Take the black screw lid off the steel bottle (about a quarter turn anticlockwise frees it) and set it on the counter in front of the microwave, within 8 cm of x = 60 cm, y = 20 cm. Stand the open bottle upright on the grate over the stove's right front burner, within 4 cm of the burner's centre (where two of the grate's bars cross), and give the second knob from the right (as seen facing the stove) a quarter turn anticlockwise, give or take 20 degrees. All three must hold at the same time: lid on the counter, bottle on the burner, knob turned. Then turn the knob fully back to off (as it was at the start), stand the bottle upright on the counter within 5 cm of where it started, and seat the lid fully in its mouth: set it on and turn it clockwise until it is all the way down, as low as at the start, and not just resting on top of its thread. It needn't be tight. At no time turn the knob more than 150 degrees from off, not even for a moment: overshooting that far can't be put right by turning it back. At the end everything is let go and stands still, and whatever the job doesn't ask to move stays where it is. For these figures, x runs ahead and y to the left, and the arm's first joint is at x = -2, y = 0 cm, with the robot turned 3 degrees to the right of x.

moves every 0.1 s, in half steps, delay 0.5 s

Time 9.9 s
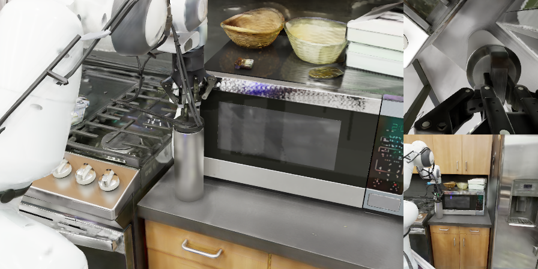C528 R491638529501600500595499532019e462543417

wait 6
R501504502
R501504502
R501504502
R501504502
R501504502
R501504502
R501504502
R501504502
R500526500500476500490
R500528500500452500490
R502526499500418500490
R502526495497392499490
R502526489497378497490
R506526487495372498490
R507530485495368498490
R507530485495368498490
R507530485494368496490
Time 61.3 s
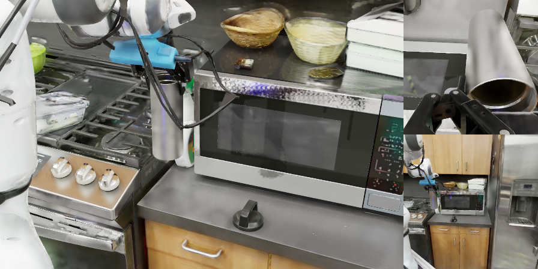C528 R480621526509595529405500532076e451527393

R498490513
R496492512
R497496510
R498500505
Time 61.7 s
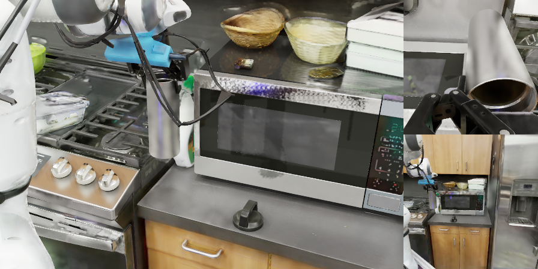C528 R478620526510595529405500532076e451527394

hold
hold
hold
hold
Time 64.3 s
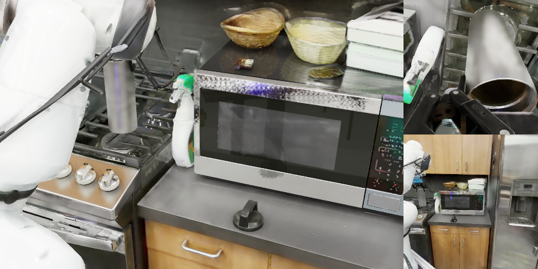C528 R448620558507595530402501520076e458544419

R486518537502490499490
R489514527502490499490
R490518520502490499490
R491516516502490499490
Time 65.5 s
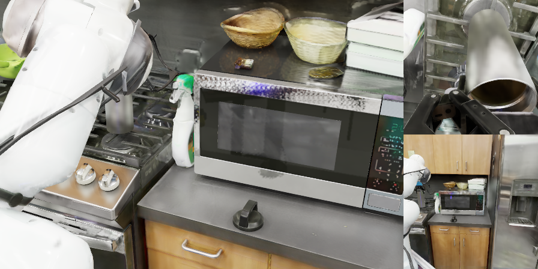C528 R444630574505596528402499519076e455562436

R490508508504492499490
R490508508504492499490
R490508508504492499490
R490508508504492499514
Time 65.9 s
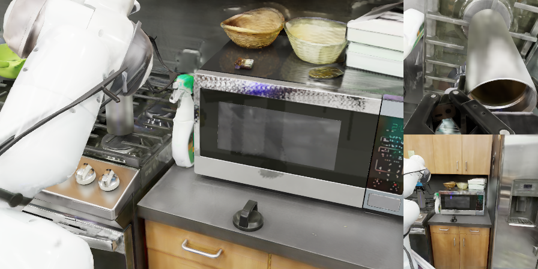C528 R444631575505596528402499519076e455562436

R491508503502492499514
R492508501500494500514
R493506498500494500510
R495506498
R497504497
R499504496
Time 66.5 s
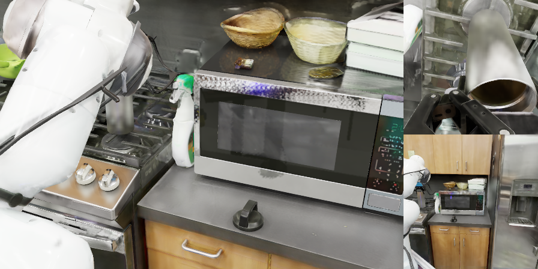C528 R444631576505595530402500518077e454563436

R499502496
R499502496
R499500496
R499500496
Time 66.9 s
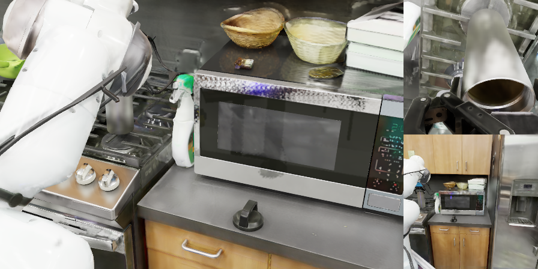C528 R443631576505595531401500516089e454563436

R499498496
R501498496
R501498496
R501498496
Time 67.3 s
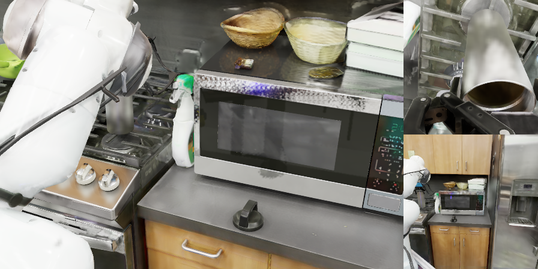C528 R443632576504595531401500515089e454563436

R501498496
R501496496
R501496497
R501496497
R501496497
R501496497
R499496498
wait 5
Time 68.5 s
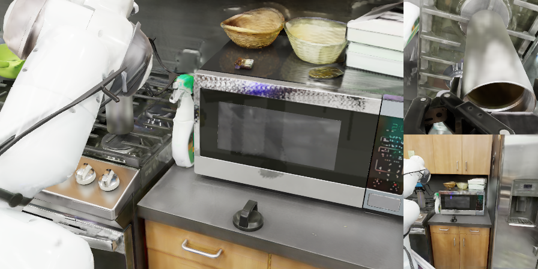C528 R443632576504595531401499515089e454563436

hold
R500484494
R500468487
R498444475
R495424463
R486430443497502499500
R480446426496504499500
R474478409496508499500
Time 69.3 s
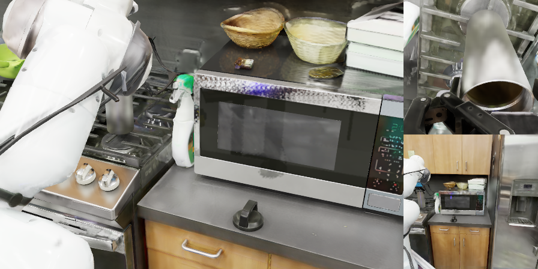C528 R442631576504595531401499515089e454562436

R471502400496512499500
R471514406498514501500
R471524406500514500500
R471526408501514502500
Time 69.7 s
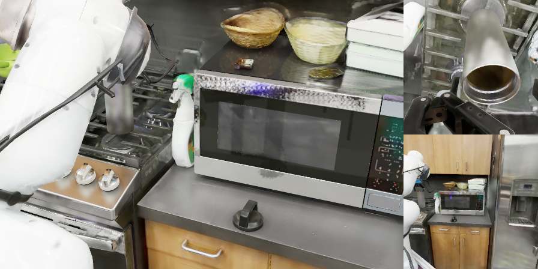C528 R442621572504595531401499515089e454556431

R469528407501514502500
R476516432503512501500
R475520437504512499492
R472526440504512501492
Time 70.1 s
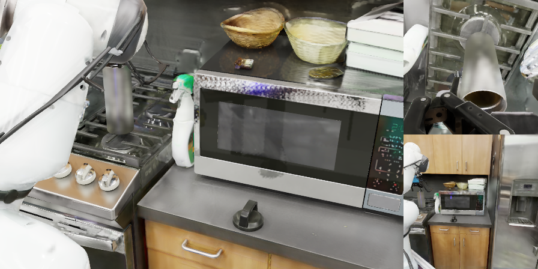C528 R438621559505596528402500518089e454545422

R466536436504514501492
R471524453504510501500
R472528457504510501486
R477510478505508502486e490488484
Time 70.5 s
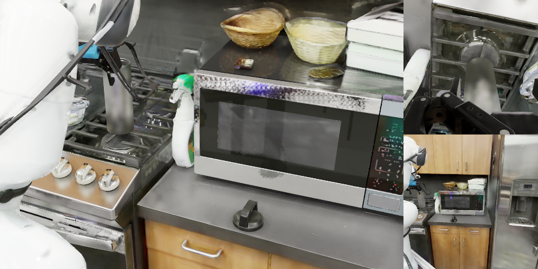C528 R435627546506596526403500522089e452538414

R475522477505510502486
R480508490507508502500e500496494
R481498500507504502500e507498495
R480508492506506500500
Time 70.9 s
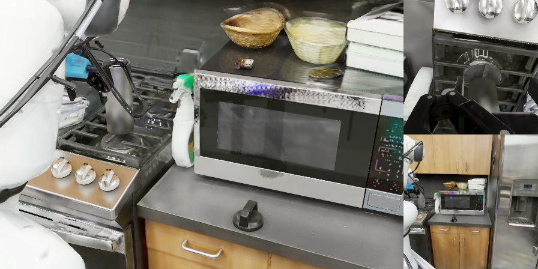C528 R432633537507597525404501527081e450534409

R483504500508504497500
R478524491508506497487
R474536486508506497487
R473540484508508497488
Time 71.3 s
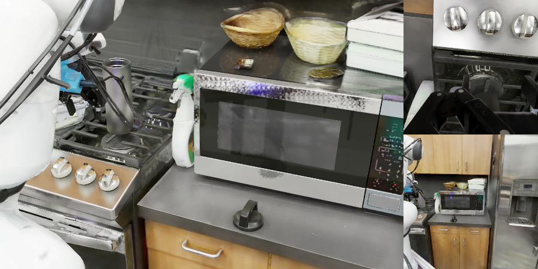C528 R430640531507597523405500531067e449533407

R474536488508506497500
R476528498509506497491
R477518506510504499491
R476512511510504499491
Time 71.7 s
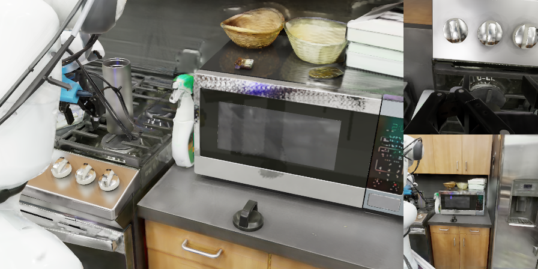C528 R430644528507597522405499533067e450533407

R476508515508502499500
R477504519508502497500
R476502521508500497500
R476502521508500499500
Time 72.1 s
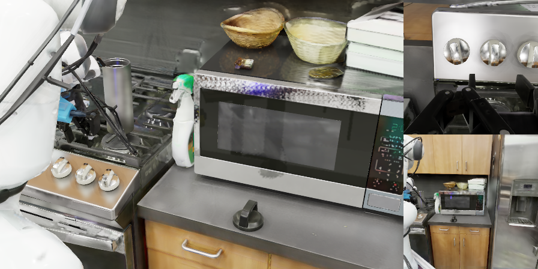C528 R428653521509597521407500537050e450533407

R474504522508500499500
R475502524508500499500
R475498526508500499500
R475494530509498501500
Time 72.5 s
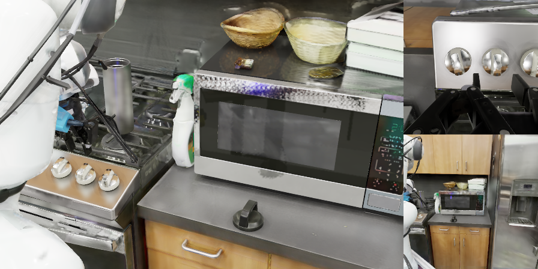C528 R428656518509597521408500539045e450533407

R475492532511498500500
R477492531511498500500
R477492531508498499500
R479494524506498500500
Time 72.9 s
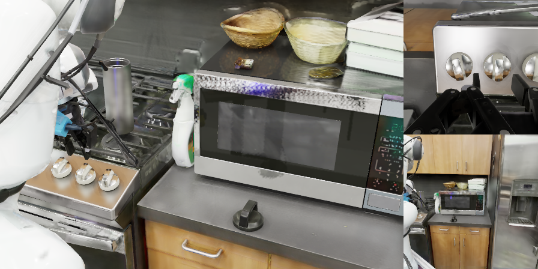C528 R428658517510597520408501540045e449533408

R485496522
R492498520
R497500516
R500504511
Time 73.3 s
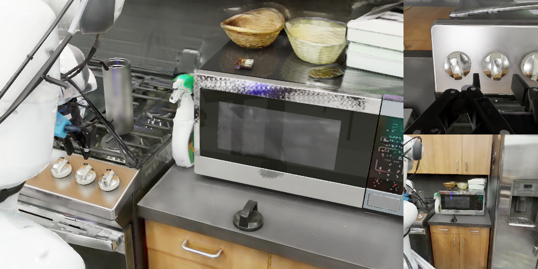C528 R427658517510597522408500540045e449533408

R499506504
R498504501
hold
hold
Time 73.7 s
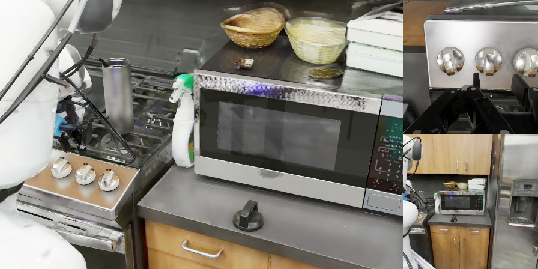C528 R425657520510596525408500539045e449533408

R501496497
R501496497
R501496497
R501496497
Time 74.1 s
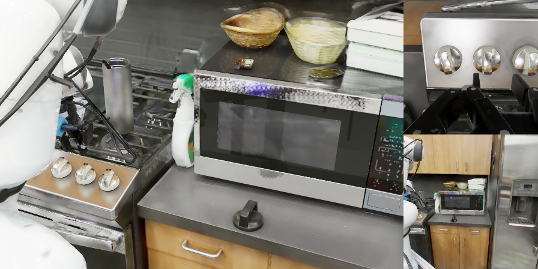C528 R425658521509596525408499539045e450534410

R501496496
R501498496
R501498496
R501498497
R501498497
R501498497
R503498497
R504512501
R508528504
R509546507
R508562510
R502564512499504504500
R495560517500504506500
R493552522501502508500
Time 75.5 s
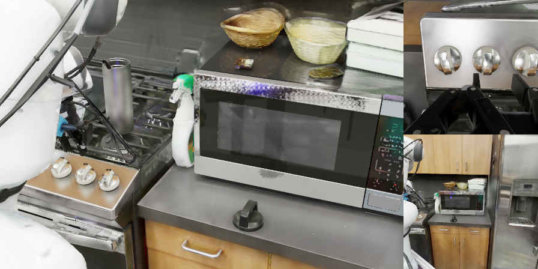C528 R425658521510596525408500538045e450535410

R493544522501502508500
R495538521502502506500
R494534519502502506500
R492532520502502506500
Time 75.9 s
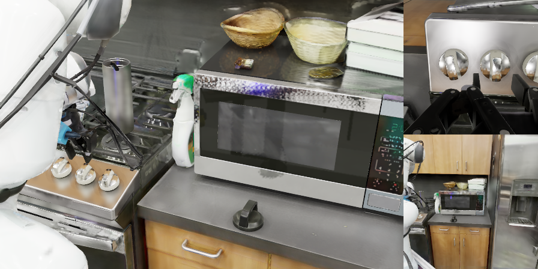C528 R427663520513596524408502539045e451536412

R492532518502502506500
R494534519502502506500
R493530517502502506500
R493526515503502508500
